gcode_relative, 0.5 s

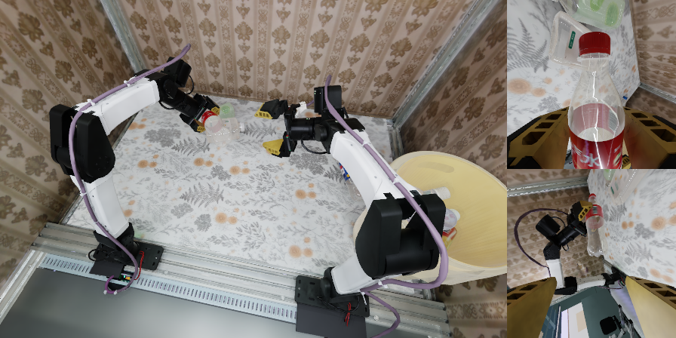R 339 -44 269, 9 94 -33, -24 -30 -92, 93. L 446 155 164, 33 -48 -81, 62 -53 57, 58. Camera -92 -100 751, 53 10 -84, 19 -98 0

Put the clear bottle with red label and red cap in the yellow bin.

T1 G91 G1 X7.1 Y16.7 Z-8.2 A3.0 B0.0 C3.5 S93.9
T2 G91 G1 X-7.2 Y-25.8 Z10.1 A-3.0 B-1.9 C-3.1 S17.4
